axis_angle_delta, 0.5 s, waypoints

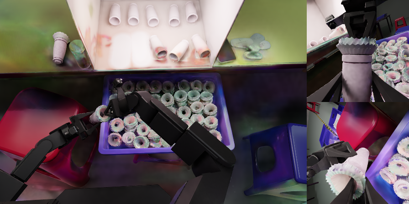R 434 -40 -36, 2 75 -66, 39 -62 -68, 17. L 429 8 -67, 45 -88 11, -79 -46 -41, 46. Camera 107 -176 750, 42 -5 -91, -5 -100 3

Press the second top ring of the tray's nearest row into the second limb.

right position: -0.1 -0.4 0.5; rotation: -0.23 -0.22 0.95 2.2; gripper: 0.0
left position: -0.2 -0.2 0.3; rotation: -0.72 -0.22 -0.66 1.1; gripper: 0.1
